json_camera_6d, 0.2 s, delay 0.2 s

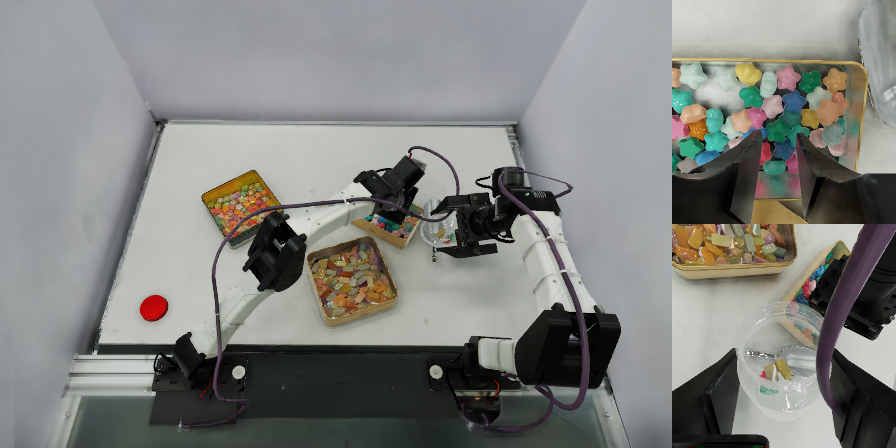R 236 15 893, -32 16 93, -14 -98 12, 73. L 151 -26 1052, 30 1 95, 86 42 -28, 27. Camera 943, 1 -52 -86
{"right": {"position": [0.236, 0.015, 0.893], "rotation": [-0.938, 0.092, -0.334, -0.139, -0.983, 0.121], "gripper": 0.073}, "left": {"position": [0.151, -0.026, 1.052], "rotation": [0.408, -0.905, -0.121, 0.861, 0.425, -0.280], "gripper": 0.027}}

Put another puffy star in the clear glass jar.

{"right": {"position": [0.236, 0.015, 0.893], "rotation": [-0.938, 0.090, -0.334, -0.137, -0.983, 0.120], "gripper": 0.032}, "left": {"position": [0.148, -0.008, 1.077], "rotation": [0.433, -0.899, -0.071, 0.861, 0.435, -0.262], "gripper": 0.027}}
